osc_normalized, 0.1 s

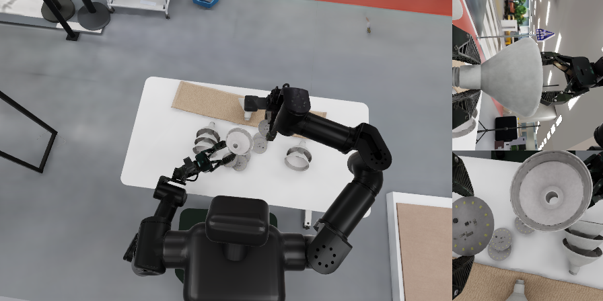R 457 -133 285, -6 12 -99, 100 -1 -6, 76. L 403 -7 211, 45 -88 14, -89 -46 -7, 34. Camera 13 33 1354, 31 -1 -95, 2 -100 1

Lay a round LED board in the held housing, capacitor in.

[-0.079, 0.146, 0.011, -0.002, 0.009, 0.044, -0.39, 0.000, 0.000, 0.000, 0.000, 0.000, 0.000, 1.00]
